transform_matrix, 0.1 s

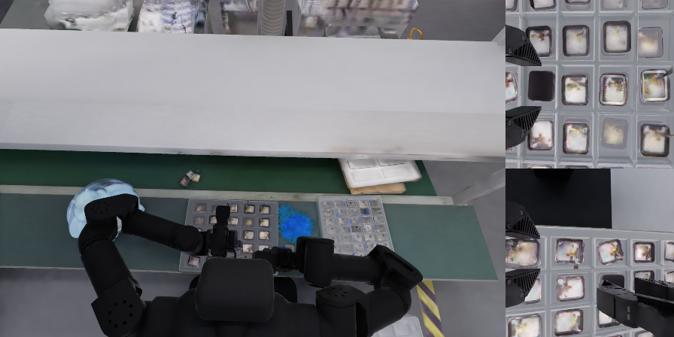R 172 -85 52, 1 38 -93, 100 -1 0, 39. L 227 51 55, 0 0 -100, -1 -100 0, 52. Camera 68 -34 1157, 41 0 -91, 3 -100 1
right matrix: 0.007 1.000 0.006 0.172 0.926 -0.009 0.378 -0.085 0.378 0.003 -0.926 0.052; gripper: 0.039
left matrix: 1.000 -0.009 0.001 0.227 -0.009 -1.000 -0.001 0.051 0.001 0.001 -1.000 0.055; gripper: 0.052

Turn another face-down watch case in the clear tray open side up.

right matrix: 0.010 1.000 0.001 0.171 0.929 -0.010 0.370 -0.087 0.370 -0.003 -0.929 0.038; gripper: 0.028
left matrix: 1.000 -0.010 -0.002 0.226 -0.010 -1.000 -0.006 0.050 -0.002 0.006 -1.000 0.055; gripper: 0.051
